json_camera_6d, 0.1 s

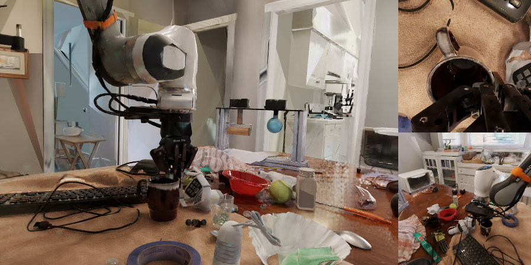R -57 118 627, -4 100 8, 66 -4 75, 6. Camera 249, 4 -100 -9
{"arm": {"position": [-0.057, 0.118, 0.627], "rotation": [-0.749, -0.085, 0.657, 0.661, -0.036, 0.750], "gripper": 0.006}}

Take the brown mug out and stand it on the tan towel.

{"arm": {"position": [-0.057, 0.118, 0.627], "rotation": [-0.749, -0.085, 0.657, 0.661, -0.036, 0.749], "gripper": 0.000}}
